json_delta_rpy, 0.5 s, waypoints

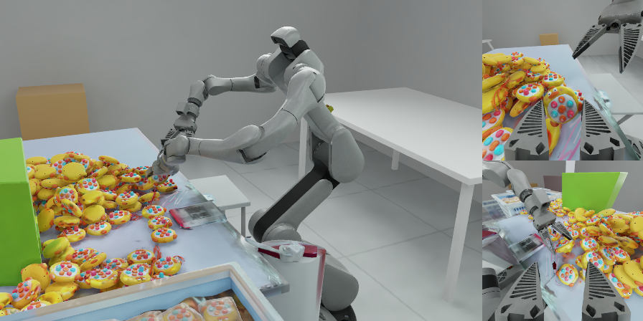R 387 -320 177, 52 56 -64, 73 -68 0, 117. L 476 -229 109, 3 -82 -57, -100 0 -4, 95. Base. Camera 829 1661 862, -33 -88 -34, -93 36 0

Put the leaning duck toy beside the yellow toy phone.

{"right": {"position": {"x": -0.1, "y": 0.2, "z": -0.2}, "rotation": {"roll": 0.0, "pitch": 0.1, "yaw": 0.0}, "grip": 0.99}, "left": {"position": {"x": 16.8, "y": 176.0, "z": 4.2}, "rotation": {"roll": 16.9, "pitch": -0.8, "yaw": -9.2}, "grip": 0.74}}
